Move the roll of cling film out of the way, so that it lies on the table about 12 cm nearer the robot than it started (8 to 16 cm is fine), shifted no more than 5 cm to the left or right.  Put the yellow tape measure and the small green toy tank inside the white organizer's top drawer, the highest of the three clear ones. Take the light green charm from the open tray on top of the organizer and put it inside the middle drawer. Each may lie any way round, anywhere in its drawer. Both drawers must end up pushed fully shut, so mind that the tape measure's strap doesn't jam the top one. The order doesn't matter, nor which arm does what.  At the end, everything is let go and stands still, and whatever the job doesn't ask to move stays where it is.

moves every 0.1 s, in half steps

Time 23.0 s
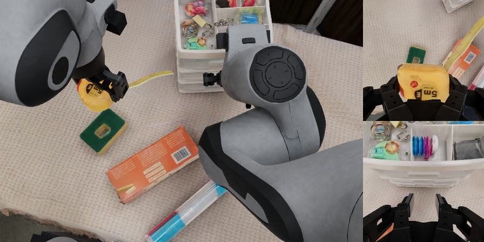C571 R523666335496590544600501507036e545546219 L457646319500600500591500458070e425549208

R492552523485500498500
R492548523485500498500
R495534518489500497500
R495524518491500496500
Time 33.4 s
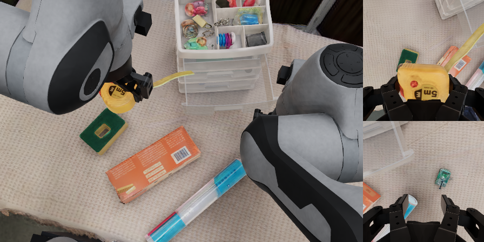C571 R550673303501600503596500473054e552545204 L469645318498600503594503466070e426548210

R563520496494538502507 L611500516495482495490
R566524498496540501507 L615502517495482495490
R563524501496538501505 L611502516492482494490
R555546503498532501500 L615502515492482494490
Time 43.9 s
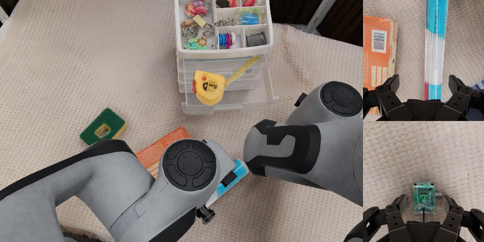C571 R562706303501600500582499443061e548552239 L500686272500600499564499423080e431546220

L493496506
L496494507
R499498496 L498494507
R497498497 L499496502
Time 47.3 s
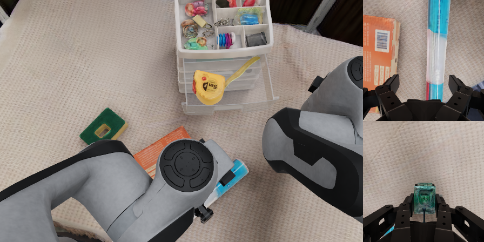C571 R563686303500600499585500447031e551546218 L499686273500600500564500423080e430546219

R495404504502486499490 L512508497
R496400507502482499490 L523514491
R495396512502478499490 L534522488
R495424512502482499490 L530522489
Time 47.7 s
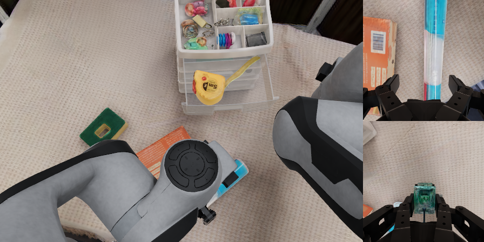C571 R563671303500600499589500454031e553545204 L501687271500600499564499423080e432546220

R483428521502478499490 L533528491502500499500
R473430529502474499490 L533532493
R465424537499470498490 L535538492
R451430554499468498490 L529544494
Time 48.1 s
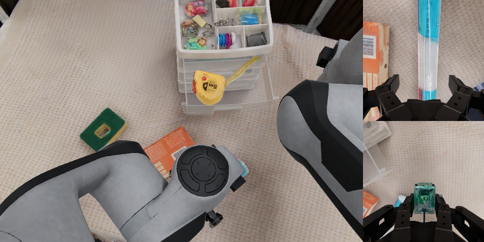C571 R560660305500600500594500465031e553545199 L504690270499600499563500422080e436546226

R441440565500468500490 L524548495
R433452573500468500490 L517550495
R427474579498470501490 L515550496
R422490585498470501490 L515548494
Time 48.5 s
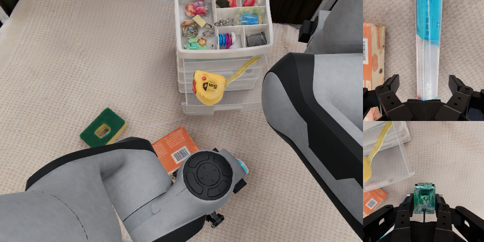C571 R552651313501600502598499480031e553545200 L505696271498600500563501422080e441546234

R423504587497474503490 L516546491
R437512572495480504490 L516536491
R444512566495484504490 L518532489
R451512560495486504490 L516528489
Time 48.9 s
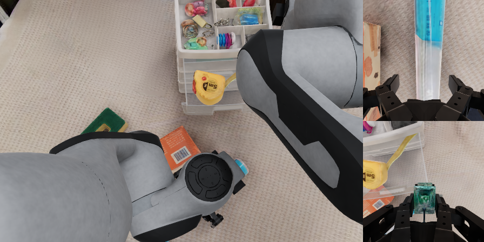C571 R545651321501600501599499490031e550545208 L505701271498600500563501422080e444547243

R453508555497486503490 L516524489
R454508551497488503490 L514522492
R457508546497490503490 L512520492
R462510540497492503490 L512518490
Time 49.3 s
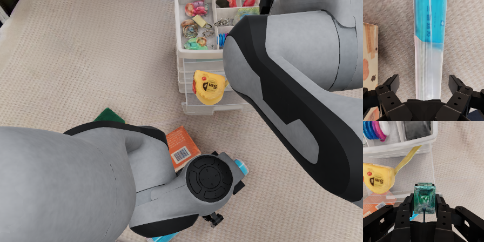C571 R541650325502600501600498495031e549545213 L505703271498600500563502423080e445548247

R465510537497492505490 L513516488
R466510535497492505490 L515514485
R466510533497492505490 L515514485
R466510533497494505490 L516514483
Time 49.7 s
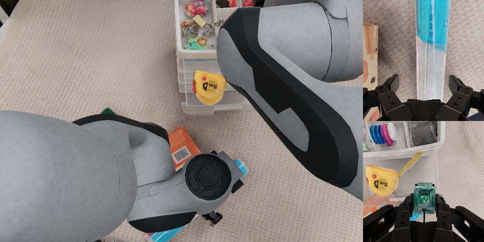C571 R539650328502600501600498498031e548545216 L505705272498600500564501423080e446549250

R468510528497496505490 L516510483
R473512522 L515508481
R476512519 L514506484
R478512519 L514506484
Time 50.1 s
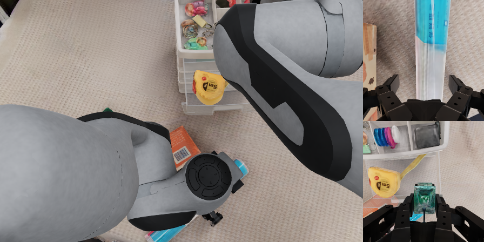C571 R538650329502600501600498498031e548545217 L505705272498600500564501423080e447549251

R478510517 L514504484
R478510517 L510504485
R482510516 L505504488
R489508512 L501502496
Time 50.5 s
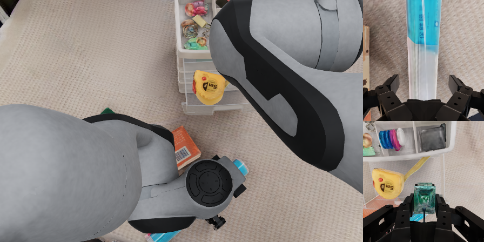C571 R536651330500600500600500499031e547546219 L507706270500600500564500423080e447550252

R494506508
hold
hold
R501496498
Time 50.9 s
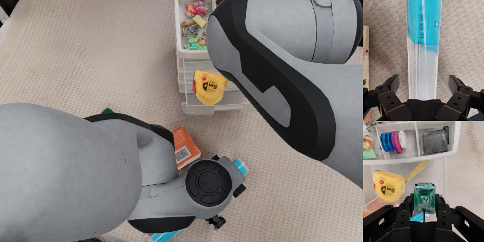C571 R535652332500600500600500499031e547546221 L507706270500600500564500423080e448550252

R503496495
R503496495
R503496495
R503496495
R503496495
R503496495
R503498495
R503500495
R503502495
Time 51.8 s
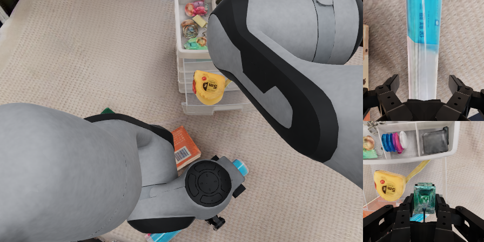C571 R535651332500600500600500499031e547546220 L507706270500600500564500423080e448550252

R503502497
R501504498
hold
hold
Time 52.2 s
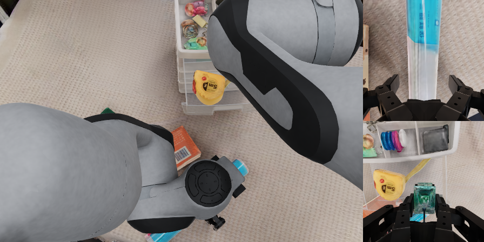C571 R535652331500600499600500499031e547546220 L507706270500600500564500423080e448550252

hold
hold
hold
hold
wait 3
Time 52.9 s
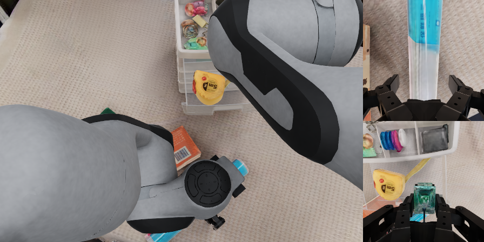C571 R535652331500600499600500499031e547546220 L507706270500600500564500423080e447550252

R501528502 L499500498500502500460
R501556502 L499500498500502500460
R501576502 L500500500500502500460
R501586504 L500500500500500500460
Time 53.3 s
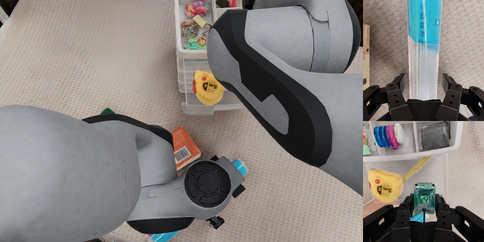C571 R535657330500600500600500499031e546546221 L507706270500600500564500423054e447550252

R500584506 L500500500500500500460
R499576511 L500500500500500500460
R497570511 L500500500500500500460
R498566513 L502500499500500500460
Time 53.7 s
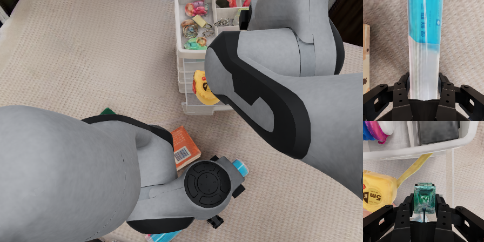C571 R535668330500600500600500499031e545547226 L507706270500600500564500423042e447550251

R497548511 L501474496500506500460
R497532511 L500448492500512500490
R495518512 L493446481501526502490
R497512511 L483454476505538503490
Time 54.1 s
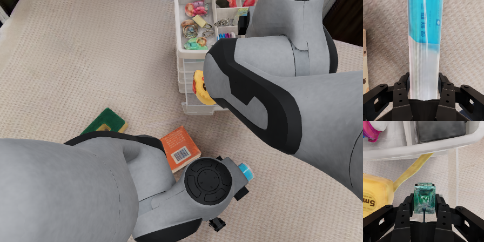C571 R535671330500600500600500499031e545548228 L508701268502600498557497418042e445548245

R497512511500498500514 L478468467505548505490
R496510509500498500513 L480480458503550503490
R498510507499500498513 L484488452501552504490
R502508506498500499506 L490492449501552502490
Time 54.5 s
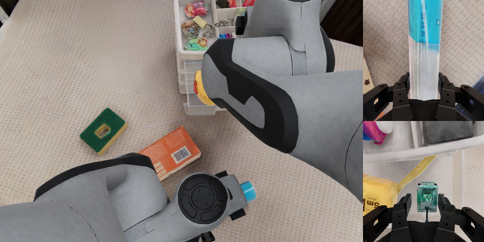C571 R534672331499600501600501500044e544548229 L505699263501600500534500406042e442546234

R505476505 L492492448499550502490
R505446503 L492492450499548502490
R506436500 L495492460498538501490
R502410491 L495492462498536501490
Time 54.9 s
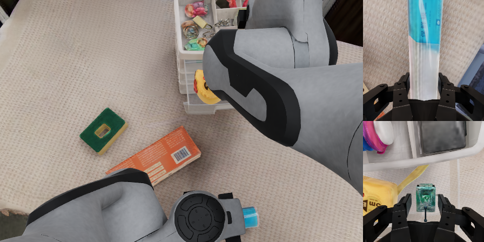C571 R535669333499600500600501499044e544548229 L503699257500600501511501401042e441546230

R498394478499498498500 L495492462498538501490
R496400472 L497492468498532501490
R492420442503494497500 L498492465498534501490
R490444415503492497500 L498492463498536501490
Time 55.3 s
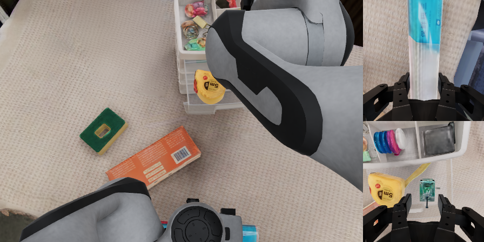C571 R534658332498600501600502500044e546546222 L502699253500600501493501400042e439546227

R489464403503492497500 L498494463496532501490
R491476395503492497500 L497502468496526501490
R492480398505492496500 L498508471496522501490
R493482410507492496500 L500512477496516501490
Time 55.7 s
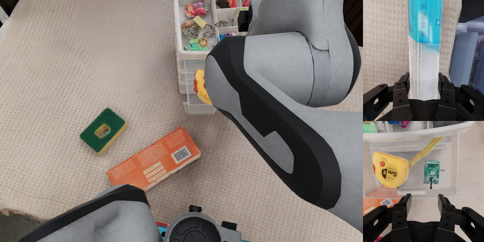C571 R532657321498600501600502504044e548545212 L501700250499600501479501402042e439546226

R493484423507494496500 L504514478498514499490
R494484435509494495500 L506514477498512499490
R495486447509496495500 L508514477496510499490
R497486461507498496500 L509518479496508499490
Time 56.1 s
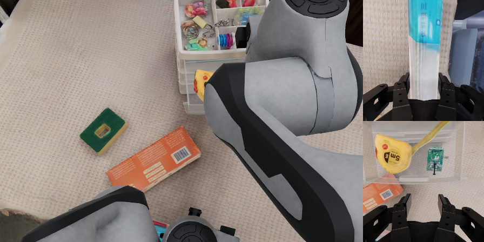C571 R532656314498600503600502506044e550545205 L500701249500600502474502403042e440546227

R498486471507500496500 L509522481496504499490
R500486479505500496500 L510524483
R499488482505500496500 L510526485494498500490
R499488484505500495500 L510528485494496500490
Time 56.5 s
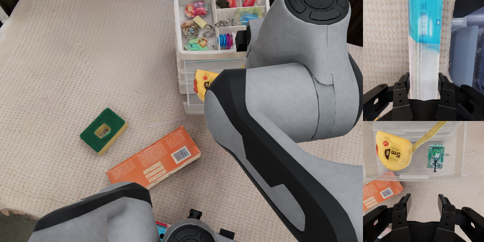C571 R532656313498600503600502507044e550545203 L500703249500600503470503405042e442546231

R499488484505500495500 L512522484494496500490
R498488484 L512516484494494500490
R496490487 L514510484493494498490
R495494491 L516504485493494498490
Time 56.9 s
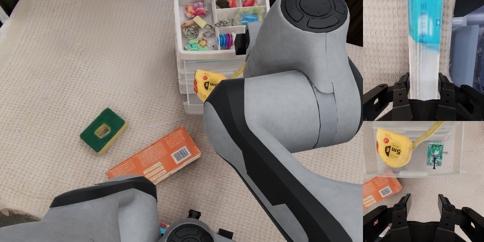C571 R532655311500600505600500507044e551545200 L500705249499600502471502404042e445547236

R497498497 L515504485496496499490
L515504487496496499490
R501504504 L515502487496496499490
R501504504 L512502490
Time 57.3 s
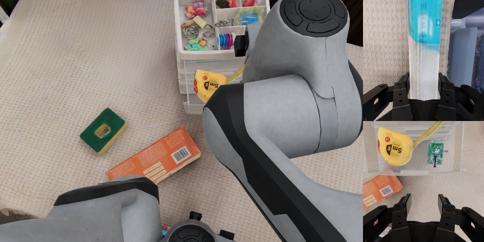C571 R531654310500600506600500507044e551545199 L501705247500600501472501404042e445547237

R501504504 L509502495
R502504506 L504500499
R502504506
R502502506
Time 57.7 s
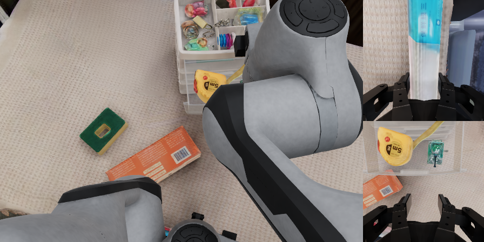C571 R531654310500600505600500507044e551545199 L502706247500600500472500404042e446547238

R502502506
R502500506
R502500506
R501498504
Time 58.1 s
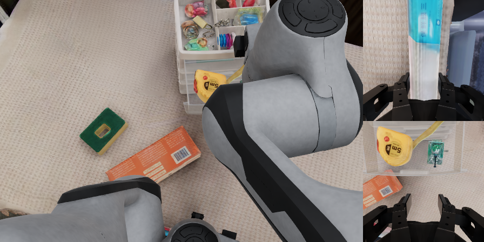C571 R531655310500600505600500507044e551545200 L502706247500600500473500404042e446547238

R501498504
hold
hold
hold
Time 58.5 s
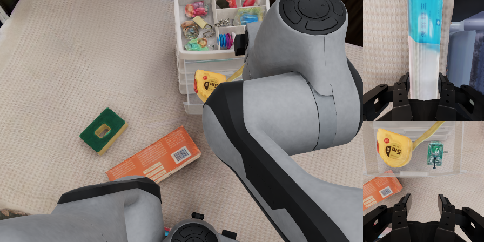C571 R531655311500600505600500506044e551545200 L502706247500600500473500404042e446547238

hold
hold
L498500501500500500528
L498498501500500500528
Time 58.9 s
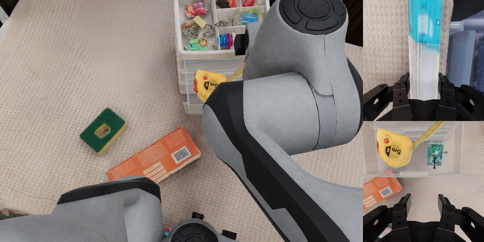C571 R531655311500600505600500506044e551545200 L502706247500600500473500404042e446547238

L498498501500500500528
L498498501502500501521
L498468501502500501513
L498438501502500501505
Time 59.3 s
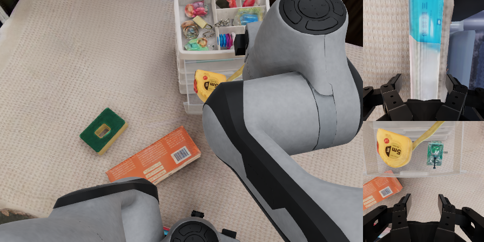C571 R531655311500600505600500506044e551545200 L501705247499600499474499404070e444547235

L500426500e403490370
L496408516e379494362
L491402536505504496500
L487418541505504496500
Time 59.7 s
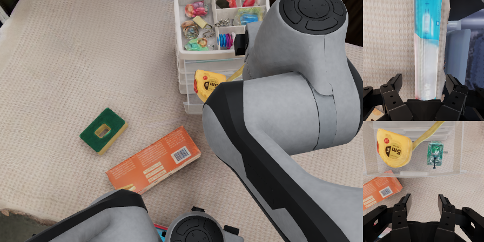C571 R531655311500600505600500506044e551545200 L501695249499600499473499404071e433546220

L475442559
L463462569
L454478578
L459488560
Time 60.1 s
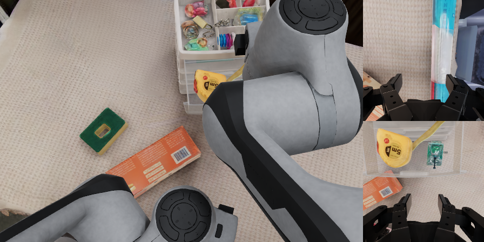C571 R531655311500600505600500506044e551545200 L498688259501600501473501404071e425547214

L458490566
L456488571
L449486583499500502500
L458488566
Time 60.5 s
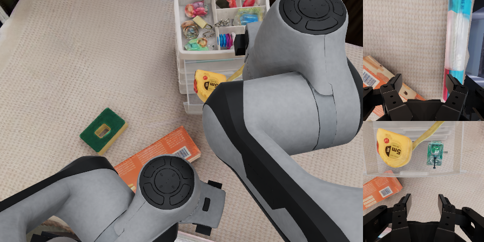C571 R531655311500600505600500506044e551545200 L494687267501600500473501404071e425547214

L449488562499496504500e501504487
L443488562499496504500e499504482
L433484571501494504500
L445486555
